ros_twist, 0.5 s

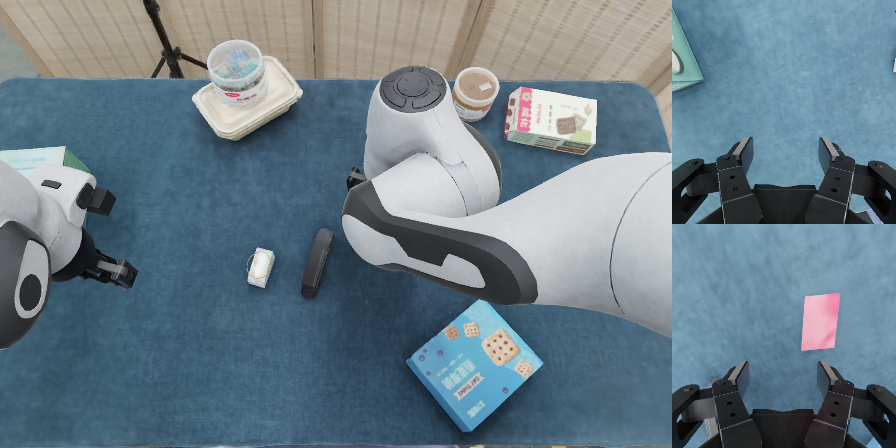R 538 -68 89, -1 -3 -100, -32 -95 3, 60. L 378 341 152, 0 0 -100, -16 -99 0, 58. Camera 227 -2 827, 36 2 -93, 8 -100 1

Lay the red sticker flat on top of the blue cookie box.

right_twist: {linear: {x: 0.028, y: -0.067, z: -0.039}, angular: {x: 0.00, y: 0.00, z: -0.05}}
right_gripper: {position: 0.060}
left_twist: {linear: {x: 0.000, y: 0.000, z: 0.000}, angular: {x: 0.00, y: 0.00, z: 0.00}}
left_gripper: {position: 0.058}
